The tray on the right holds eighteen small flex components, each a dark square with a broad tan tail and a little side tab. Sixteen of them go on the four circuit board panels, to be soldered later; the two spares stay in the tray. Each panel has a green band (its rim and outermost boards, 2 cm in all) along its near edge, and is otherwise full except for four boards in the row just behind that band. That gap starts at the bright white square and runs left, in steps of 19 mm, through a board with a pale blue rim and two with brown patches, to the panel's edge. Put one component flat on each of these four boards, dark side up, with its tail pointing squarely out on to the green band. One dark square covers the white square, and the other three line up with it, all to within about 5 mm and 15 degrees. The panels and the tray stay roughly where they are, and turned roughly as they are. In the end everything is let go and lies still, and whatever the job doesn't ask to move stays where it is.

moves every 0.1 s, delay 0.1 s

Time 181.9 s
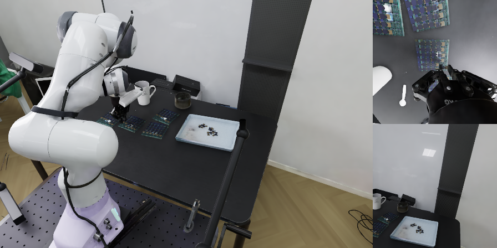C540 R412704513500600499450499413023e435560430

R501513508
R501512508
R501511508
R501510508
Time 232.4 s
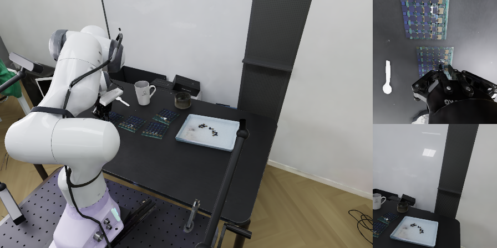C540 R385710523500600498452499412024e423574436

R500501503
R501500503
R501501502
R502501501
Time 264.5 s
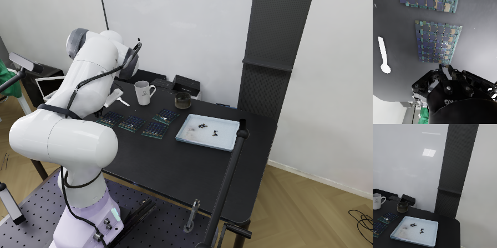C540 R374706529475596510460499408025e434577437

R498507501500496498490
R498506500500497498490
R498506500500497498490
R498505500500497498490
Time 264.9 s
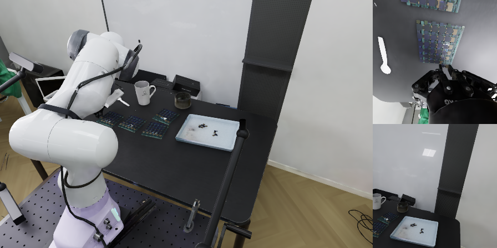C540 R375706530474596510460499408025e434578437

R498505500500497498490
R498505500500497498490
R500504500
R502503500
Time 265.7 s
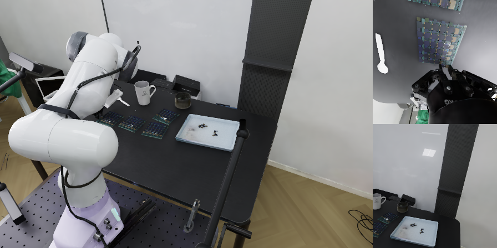C540 R374708530476597509463500407025e433580437

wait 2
R500501499e499500500
R500505499e499502501
R500507499e499504501
R500506499e499503501
R499504500
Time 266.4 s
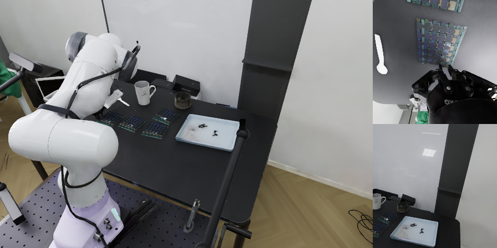C540 R374709529477597509463500407025e432580437

R499503501
R498502501
R498502501
R498501501
R498501502
R498500502
R498500502
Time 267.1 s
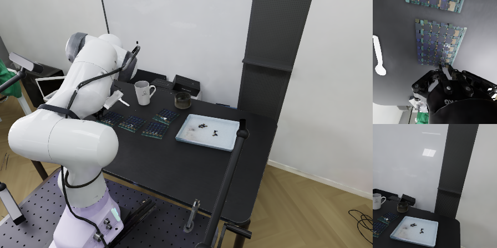C540 R374710529477597509463499407025e432580438

R498500501
hold
hold
hold
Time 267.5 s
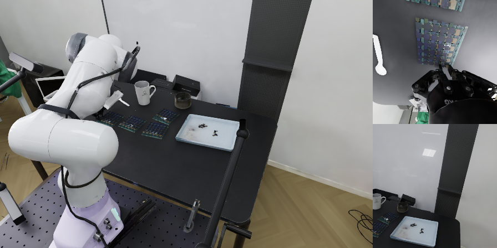C540 R374710529476597509463500407024e432581438

hold
hold
R500499499500500500514
R500500499500500500510
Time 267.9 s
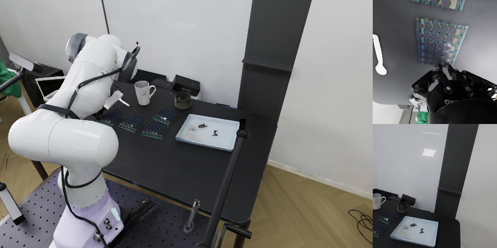C540 R374710529476597509463500407024e432581438

R500500499500500500510
hold
hold
hold
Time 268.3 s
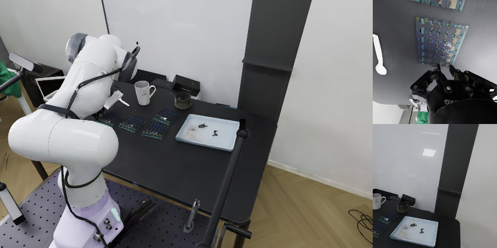C540 R374710530476597510463500407034e432580438

R500497499
R500493499
R501487499
R501480498
R509473496499501500500
R517469493499502499500
R538471485498505498500
R556475479497507497500
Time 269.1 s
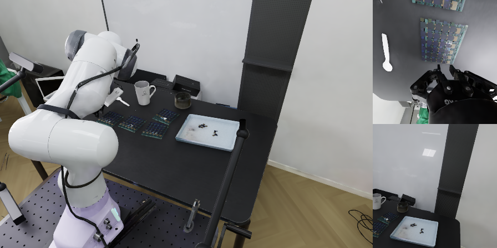C540 R375705531476596511462501408034e433577437

R577482472496510497500
R590487469496512496500
R597490466497513496500
R597491464497513495500
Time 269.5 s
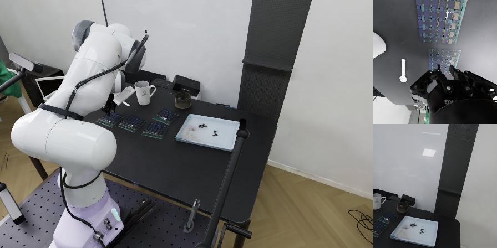C540 R397702527479597511454500411034e442569433

R595490464497513495500
R592490464496513495500
R591489466496513496500
R590489467496513496500
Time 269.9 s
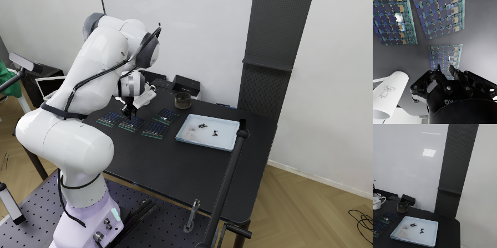C540 R427702519485598510442500419034e453562427

R590490468497512496500
R589491468497511496500
R588491469497511497500
R588492470496511497500
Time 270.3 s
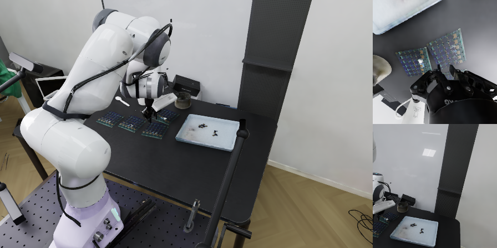C540 R456702511491599509431500428034e462559420

R588492471496511497500
R588493471495510497500
R588493472494510498500
R588493473494510498500
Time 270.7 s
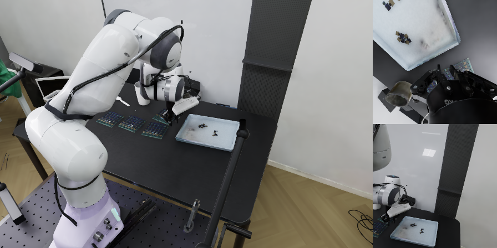C540 R484702503495600509422502438034e470557414

R588496475494511498500
R588500477494511499500
R583507479494510500500
R579513482494510500500
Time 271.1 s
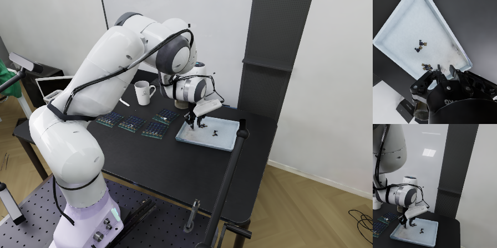C540 R512700494500600505415503448034e477559410

R563517487495508501500
R548519492496506501500
R528517497497503502500
R514514500497501502500
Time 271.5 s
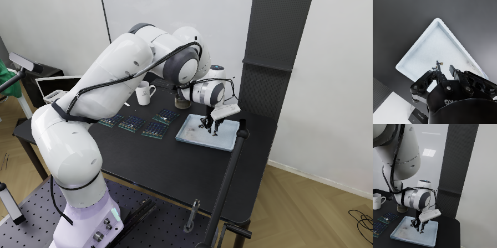C540 R532703488502600502410503456034e482565408

R505510500497500502500
R502507500497500502500
R501505499497499502500
R500504499497499502500
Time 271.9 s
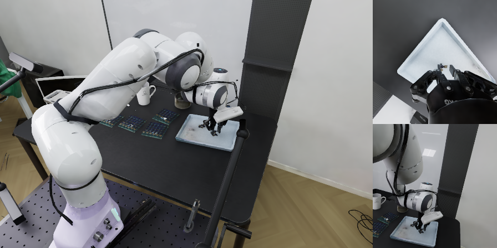C540 R534706489501600502410502457034e484569409

R499503498497499502500
R499502498497499502500
R498501498497499502500
R498501498498499502500
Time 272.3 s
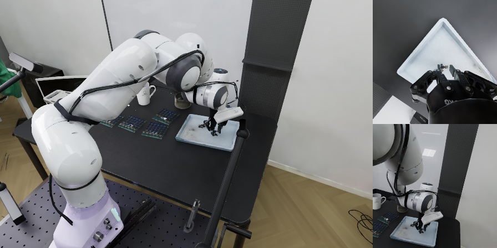C540 R535707489501600502410502457034e484570409

R498501498498499502500
R498501499
hold
hold
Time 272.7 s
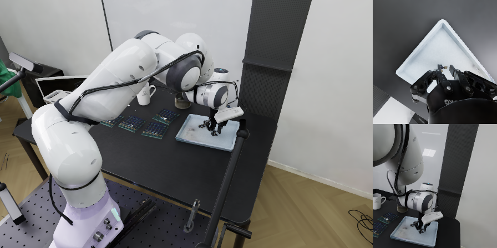C540 R535707488500600500410500456034e484570409

hold
hold
hold
hold
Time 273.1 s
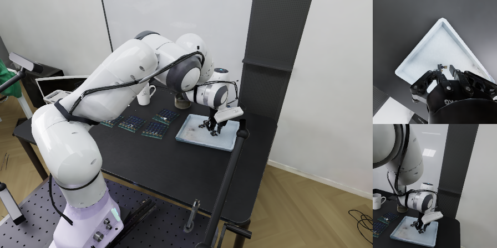C540 R534707489500600500410500456034e484571409

R501504499e501502500
R501511499e502508502
R500515499e502511503
R501513500e501510503
R502509501
R503504502
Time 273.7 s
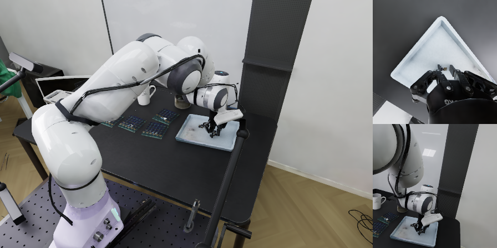C540 R533710488498600499410498456034e484572410

R503501502
R503501502
R503501502
R502501502
R502501501
R502501501
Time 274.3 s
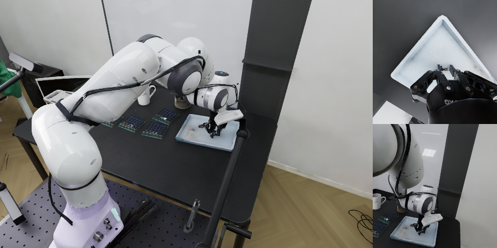C540 R534710488499600500410499456034e485573410

hold
R501501500500500499465
R501501500500500499465
R500501499499500499468
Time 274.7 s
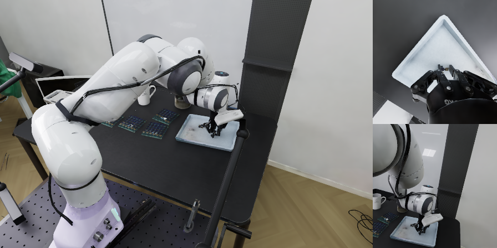C540 R535710489500600500410500456027e485573410

R497501498499500500477
R497501498499500500477
R497501498499500501477
R497501498
R497501498
R497501498
R497501498
R497501498
R497501498
R497501498
R497501498
R497501498
R497501498
R497501498
R497498498
R497494498
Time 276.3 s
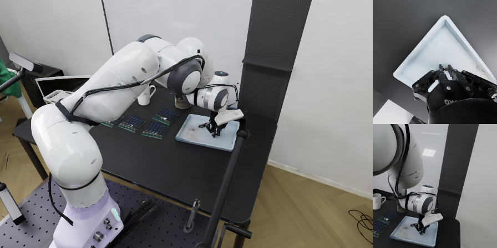C540 R535710489500600500410500456023e484573410

R497487499
R497480499
R491473503500498500490
R487466508501497499490
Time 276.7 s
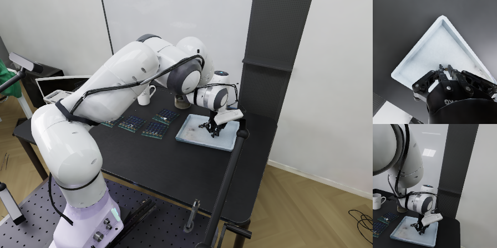C540 R534710488499600499410498456023e484573410

R472464517501492498490
R458465523501489498490
R440472531501485498490
R430478535501482497490
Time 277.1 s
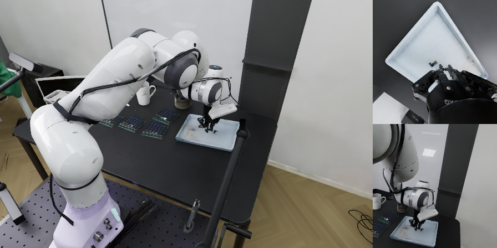C540 R524705495497600499413497450023e481569412

R426482538501480497490
R426484539501479496490
R428486540502479496490
R430488541502479496490
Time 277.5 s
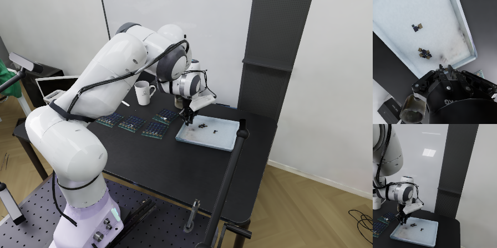C540 R497704507496600498425496434023e472567418

R435493540502480496490
R440499541502481496490
R457504537503485497490
R470508534503488497490
